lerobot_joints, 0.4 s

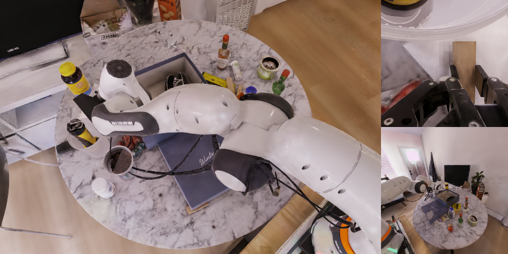R joints 16 78 2 -47 16 148 90, 818 278 39, 30 28 -91, 95 2 32, 26. Camera 240 320 884, 35 -28 -89, -65 -76 -1
{"j1.pos": 16.3, "j2.pos": 78.2, "j3.pos": 1.7, "j4.pos": -47.3, "j5.pos": 16.2, "j6.pos": 147.9, "j7.pos": 89.8, "grip.pos": 29}

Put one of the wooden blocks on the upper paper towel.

{"j1.pos": 16.7, "j2.pos": 80.1, "j3.pos": 1.7, "j4.pos": -45.6, "j5.pos": 16.0, "j6.pos": 149.3, "j7.pos": 89.9, "grip.pos": 1}
